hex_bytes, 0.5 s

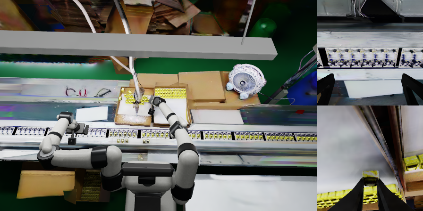R 20 1265 725, 18 89 41, -91 -1 41, 17. L -497 1169 430, -1 100 0, -100 -1 2, 89. Camera 1288, 2 88 48, 100 -2 0

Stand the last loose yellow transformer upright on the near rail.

8907F66568048017F1E5E800800800800800800026
